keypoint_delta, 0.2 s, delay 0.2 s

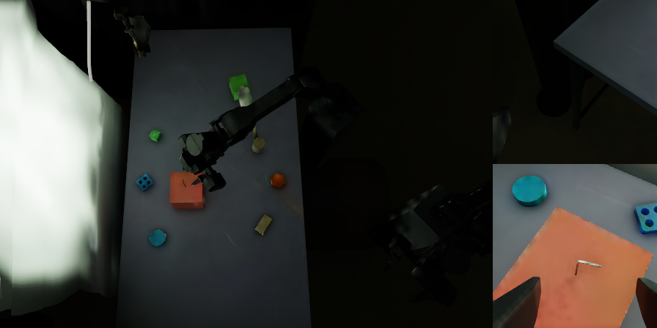R -166 1139 327, -58 73 -36, -52 1 85, 52. L 382 1027 13, -57 65 -50, -66 0 76, 86. Camera 1297, 0 95 30, 100 0 0

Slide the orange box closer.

R469539486496497501501497494 L500500500500499501500500501
